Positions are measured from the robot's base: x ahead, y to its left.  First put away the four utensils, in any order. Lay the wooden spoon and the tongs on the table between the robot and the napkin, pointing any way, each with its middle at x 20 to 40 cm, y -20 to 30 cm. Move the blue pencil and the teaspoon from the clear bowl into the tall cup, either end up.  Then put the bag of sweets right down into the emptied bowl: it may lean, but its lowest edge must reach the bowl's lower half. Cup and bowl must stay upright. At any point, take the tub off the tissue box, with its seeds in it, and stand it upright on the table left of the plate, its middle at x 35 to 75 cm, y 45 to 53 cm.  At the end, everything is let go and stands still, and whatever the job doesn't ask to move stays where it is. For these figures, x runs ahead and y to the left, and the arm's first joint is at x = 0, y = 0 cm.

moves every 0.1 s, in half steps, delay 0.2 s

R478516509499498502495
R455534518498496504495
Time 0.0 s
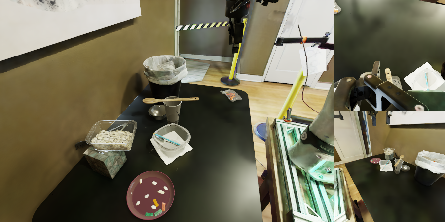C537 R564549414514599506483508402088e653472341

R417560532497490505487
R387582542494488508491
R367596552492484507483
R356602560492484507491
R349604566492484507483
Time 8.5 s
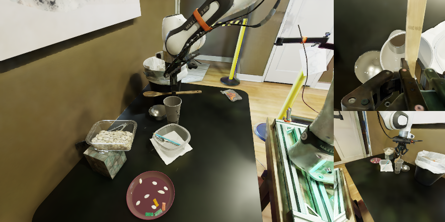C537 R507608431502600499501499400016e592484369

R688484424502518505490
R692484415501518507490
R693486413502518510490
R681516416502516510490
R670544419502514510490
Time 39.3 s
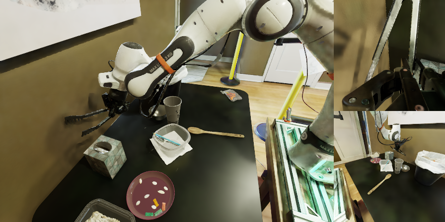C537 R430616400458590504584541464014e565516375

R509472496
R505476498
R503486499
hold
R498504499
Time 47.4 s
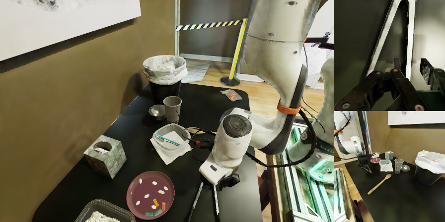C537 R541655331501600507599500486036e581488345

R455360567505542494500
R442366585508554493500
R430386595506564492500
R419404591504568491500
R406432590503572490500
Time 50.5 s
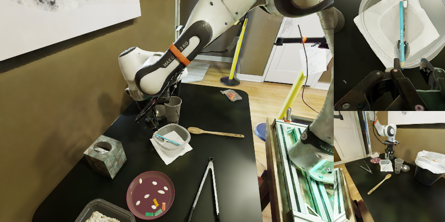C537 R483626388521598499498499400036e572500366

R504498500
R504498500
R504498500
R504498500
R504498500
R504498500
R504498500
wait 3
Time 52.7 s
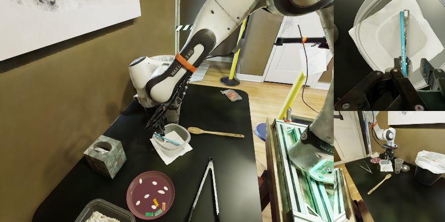C537 R491635387522598497497498400036e572500368

R476538508504504502500
R473534509505504503500
R472532511505504503500
R474526512505504503500
R477522511506504501500
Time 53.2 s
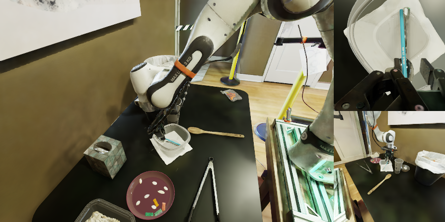C537 R491640387522598497497497400036e571503369

R477516511506504501500
R477514511506504501500
R479514512506504501500
R479514510506504501500
R482514509504504500464
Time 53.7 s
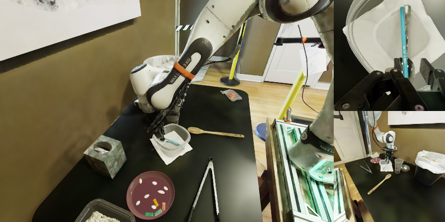C537 R490641387521598497497497400036e570504369

R487512504504502500464
R492508503503500499466
R496502503503500499476
R501498503500500500486
R504496502500500500493
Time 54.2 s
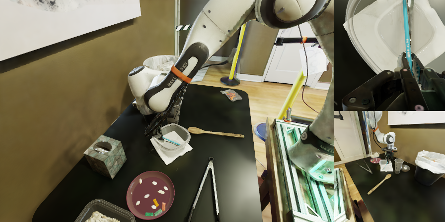C537 R488643388521598498495499400011e568506368

R504496500500500500493
R505496498498500499493
R505498498
R505496498
R505496498
R505498498
R505498498
R505496498
R505498498
R505498498
R504496497
R504496497
R502496496
R502498496
R502498496
R502498496
hold
R505476498
R510452498
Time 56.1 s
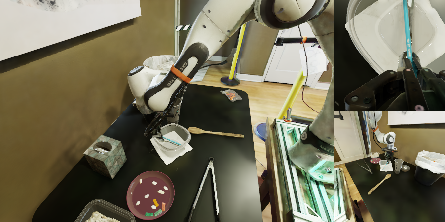C537 R488643389521598498495500400007e568506368

R510416503501504507493
R509388504504508513493
R508358511507516521493
R506340514510524529493
R505330525513532538493
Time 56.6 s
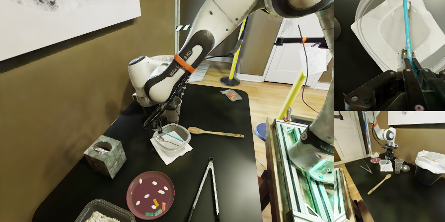C537 R488632389518598499494500400007e574499367

R508330533513534540493
R514342558514536543493
R519354579514538543493
R523378607514538543493
R523398628514538543493
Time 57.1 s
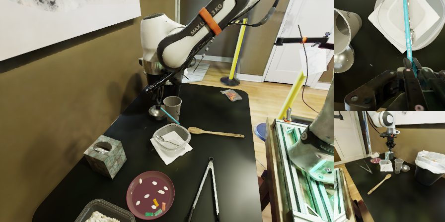C537 R487600396497600504477503403007e592482362

R522426645512536544493
R520446653512536544493
R516474647512532539493
R514494639512528535493
R502502590508518524493
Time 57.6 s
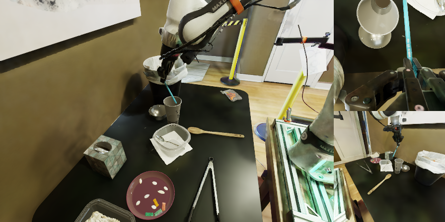C537 R493582422473595516455502411007e606475361

R491504549505508516493
R481502520504502509493
R478500509504500506493
R479500507
R479500507
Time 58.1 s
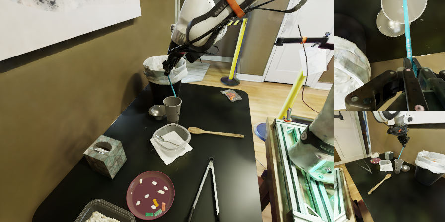C537 R497582435465591522446499416007e608475363

R481502506
R484502505
R488502505
R492498507
R495498506
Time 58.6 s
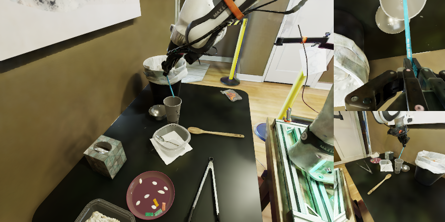C537 R495582435463590523446499416007e607475363

R498498504
hold
hold
hold
hold
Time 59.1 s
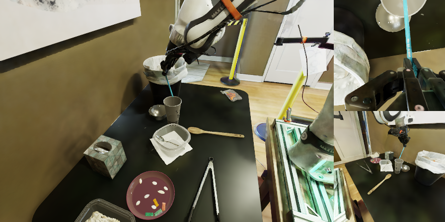C537 R494582436463590523446500416007e606476364

R507532495501500503493
R513564493504500506493
R520600487508500511493
R526626484509498513493
R529634481509498513493
R528634480509498513493
R524618483507498513493
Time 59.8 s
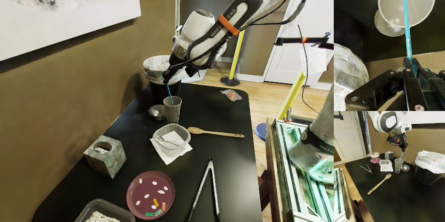C537 R495595435458587526446499416007e601479366

R521604486506498510493
R516584490504498506493
R513570493
R507552495
R503542495
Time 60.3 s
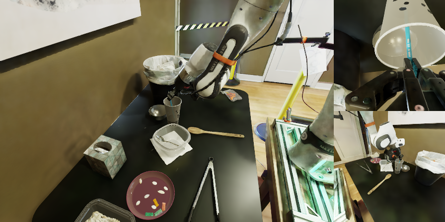C537 R499617433454583530445500416007e590487373

R499524497
R496510498
R496500500
R496496500
R498494499501498503514
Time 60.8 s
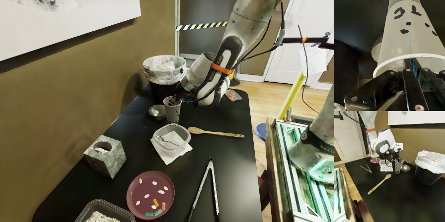C537 R500625432454583530445500416007e586491375

R498496499501498503510
R501498498501498503509
hold
hold
R504502497
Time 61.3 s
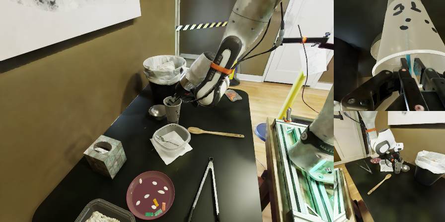C537 R499624433452583530446500416017e586491376

R504500497
R504500497
R504500497
hold
hold
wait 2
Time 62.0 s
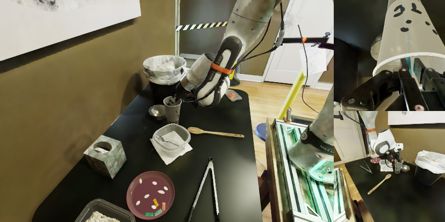C537 R500624432452582530446499416017e586491377

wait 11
R508476493
R517456488
R523420485
R526394484
R512394445491492482500
R499402408483482467500
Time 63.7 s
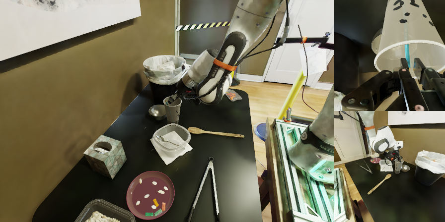C537 R500618432451581531446499416017e590487374

R478438364478474451500
R461468340475468443500
R454504341473464437500
R450532354474464436500
R452576386473464433508
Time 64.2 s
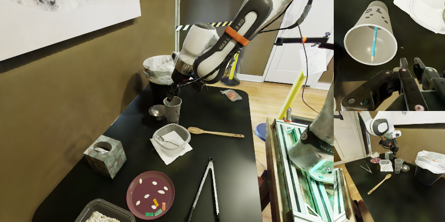C537 R499605411469594514460501409017e600477361

R452612413473462433508
R454640444475466438512
R454652462477468444505
R459618479483480462500
R463576493490488479500
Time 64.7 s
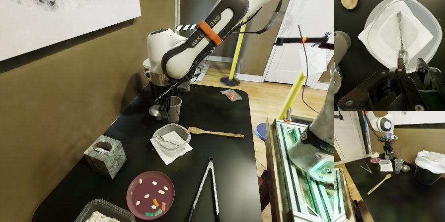C537 R496616388509599495482497402028e588485361

R470536501496496491500
R479510501498498495500
R484498501
R487500498
R490506497
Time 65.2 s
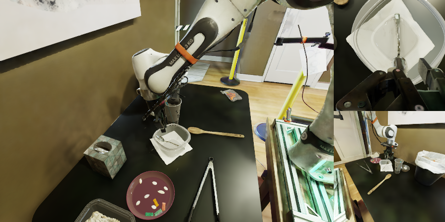C537 R492628387520597491488493401030e575496365

R495512497
R496512498
R498508499
hold
hold
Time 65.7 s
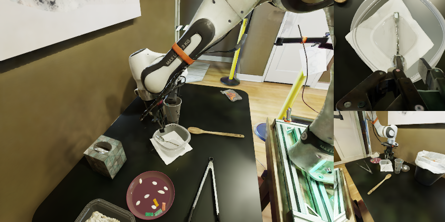C537 R491628387522597490489493401030e574498365

R502494501
R504496502
R504496502
R504496500
R504496500
R504496500
R504496500
R503496499
R504496497
R504498497
R504500497
R504500497
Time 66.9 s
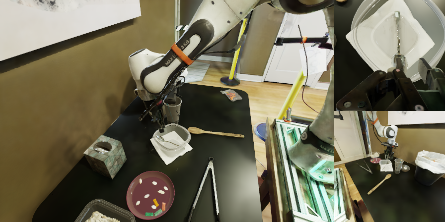C537 R491628387522597490489493401030e574498365

R503500499
R503500499
hold
hold
hold
hold
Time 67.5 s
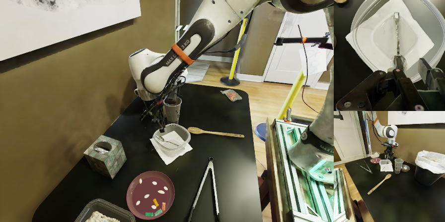C537 R491628387522597490488493401030e574498365

hold
R513524500
R528546498
R538566496499498502500
R539578497
R530580499
R518578500
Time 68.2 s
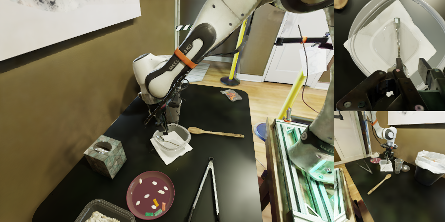C537 R496633386523597490488493401030e574498365

R503574504
R491568504
R479558507
R471550508
R462538508
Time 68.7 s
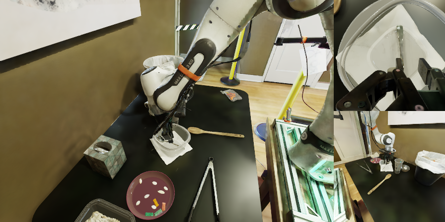C537 R501645385523597490487493401030e571501366

R455530509
R460524509
R468520506
R476518504
R479516503
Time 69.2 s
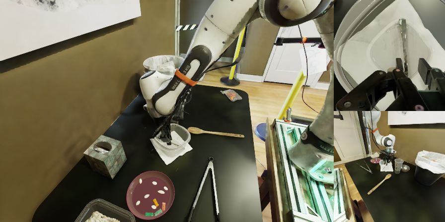C537 R498649386522597491487493401030e569504366

R480516504
R481516502
R484514501497494501470
R488512501498496499470
R494506499498498499472
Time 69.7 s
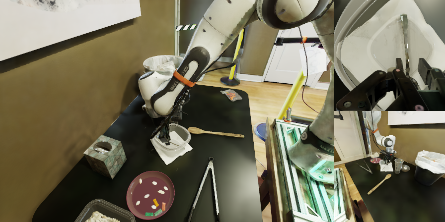C537 R497650386522597491488493401029e568506367

R498500499498498499482
R501496498498498499491
R504496497500500500495
R504496500500500500495
R504496500500500500495
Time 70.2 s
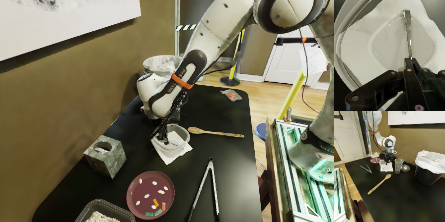C537 R495651386522597491490493401005e567508367

R504496500
R504496500
R504496500
R504496500
R504496500
R504496500
R504496500
R504496500
R504496500
R504496500
R504498500
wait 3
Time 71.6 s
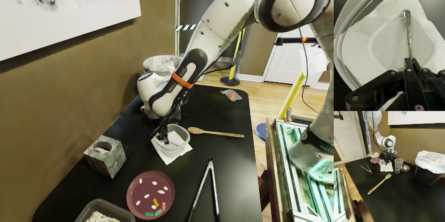C537 R495651386522597490490492401005e567507367

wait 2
R502478501
R506456501
R507420504504510502495
R511392505506518505495
R508362511513536511495
R509342513517550515495
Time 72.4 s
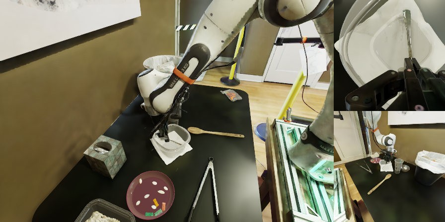C537 R495645387521597491489493401005e570503366

R512330517521560517495
R511326519523564521495
R512334530525568521495
R511342546526570524495
R514370579526572524495
